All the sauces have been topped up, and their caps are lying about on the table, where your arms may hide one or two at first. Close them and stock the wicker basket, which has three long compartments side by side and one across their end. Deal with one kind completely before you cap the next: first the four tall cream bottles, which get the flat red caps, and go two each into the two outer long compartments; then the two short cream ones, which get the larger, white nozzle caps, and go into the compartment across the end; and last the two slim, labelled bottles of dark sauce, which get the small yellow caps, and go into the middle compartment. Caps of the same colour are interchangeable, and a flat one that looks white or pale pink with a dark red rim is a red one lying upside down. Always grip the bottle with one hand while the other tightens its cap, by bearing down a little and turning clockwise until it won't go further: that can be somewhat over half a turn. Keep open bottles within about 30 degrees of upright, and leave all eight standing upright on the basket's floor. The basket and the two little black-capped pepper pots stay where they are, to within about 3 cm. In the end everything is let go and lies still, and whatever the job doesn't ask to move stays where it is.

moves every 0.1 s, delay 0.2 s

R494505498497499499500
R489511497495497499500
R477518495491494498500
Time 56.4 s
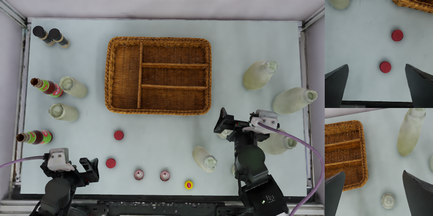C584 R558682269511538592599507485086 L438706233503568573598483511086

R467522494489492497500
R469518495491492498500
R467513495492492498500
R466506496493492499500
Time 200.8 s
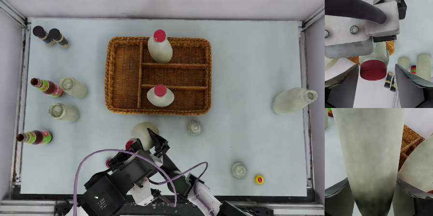C584 R484719253434497575572467561045 L480692242517595525421529445054

R500506500 L495476490499498500500
R500506499 L492480490498496501500
R504511495496496497490 L488485493497491500500
R508515492492492496490 L486491495496486499500
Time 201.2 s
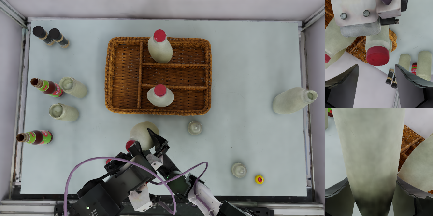C584 R484719253434497575572467561045 L480683240521594527423533445054

R522512488487488495490 L482497497495480498500
R536506485483486496490 L479499500495476497500
R534503487485489497490 L483499501496480497500
R531494490487490500490 L482499503497481497500
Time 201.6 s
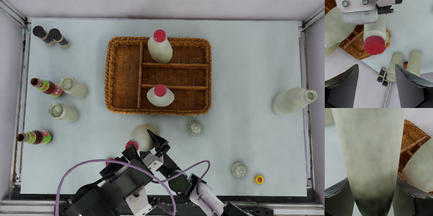C584 R488720251428505570565469569045 L477682238519595526431532435054

R526493489487489500490 L482500502497481497500
R529496486484487498490 L481500502497480496500
R526502487486489498490 L483500501498484497500
R524498492488491499490 L482502500497484498500
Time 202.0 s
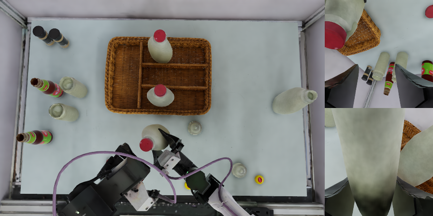C584 R497710251424506565562476575045 L473682238518595526444532423054

R520499495488490499490 L482505500497484498500
R521496498487489498490 L481508501496482498500
R518492500489491499490 L483508501496485498500
R516481508492491502490 L485506501497484497500
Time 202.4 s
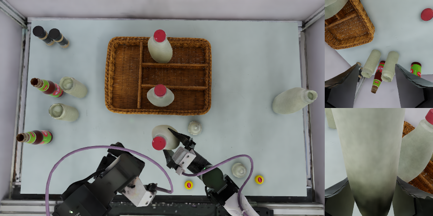C584 R506704253421510560558482579045 L469683238516595526458531414054

R514475513494491503490 L485506501497484497500
R517474518494491503490 L484507501497482497500
R515481515495493502490 L487506503497484497500
R514487517494492501490 L487507503498484497500
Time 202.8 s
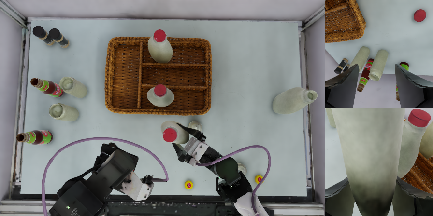C584 R512697258419509558556485581045 L465685238514596525469529409054

R513494520492491501490 L487508503498484496500
R515497527491490500490 L485509503497482496500
R515502526491493500490 L488506503498485496500
R513506528490493500490 L488506504498484496500
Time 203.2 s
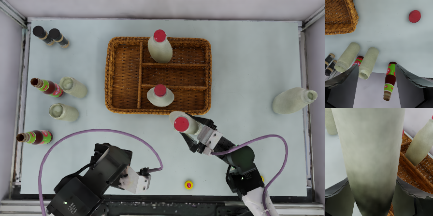C584 R518689266417507555554486583045 L461687238513596524483526405054

R509508527490491500490 L488508503498484496500
R509507533490490500490 L486510503497482496500
R510508529490493500490 L488507503498485497500
R509511530490493501490 L489507503498484497500
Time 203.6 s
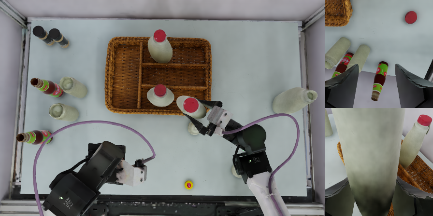C584 R522686277415508552551488585045 L458689238512597523498523403054

R505513530490492501490 L489508503498484496500
R503514536490490502490 L487510502498482496500
R504516530489492501490 L488508503498484497500
R504517530488492502490 L489508502499484497500
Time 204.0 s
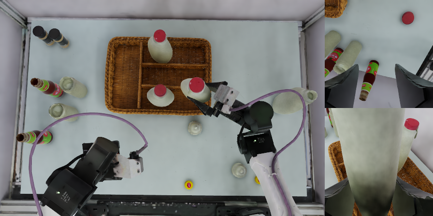C584 R524685290413507549548490587045 L454692238510597522513520403054

R502517530488492502490 L489509503498483496500
R500516535488490503490 L487512502497482496500
R501518527488492502490 L489508503498485497500
R503522527487493502490 L491509503499485497500
